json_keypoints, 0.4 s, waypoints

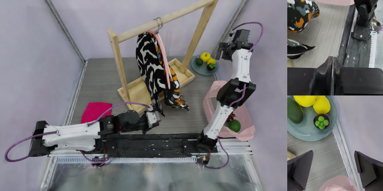R 521 -519 227, 63 -33 -70, -32 -93 15, 81. L 83 -41 220, 22 -91 -36, -97 -23 0, 0. Camera -113 16 852, 50 2 -87, -1 -100 -2
{"right": {"points": [445.6, -478.8, 311.5, 537.6, -471.7, 219.7, 504.9, -565.8, 234.9]}, "left": {"points": [57.1, 67.6, 263.9, 73.4, -43.5, 220.3, 92.8, -38.8, 220.4]}}

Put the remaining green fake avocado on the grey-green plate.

{"right": {"points": [300.1, -466.7, 319.5, 348.6, -454.5, 198.9, 325.6, -551.8, 223.8]}, "left": {"points": [57.3, 67.8, 263.7, 73.3, -43.3, 220.1, 92.8, -38.7, 220.2]}}
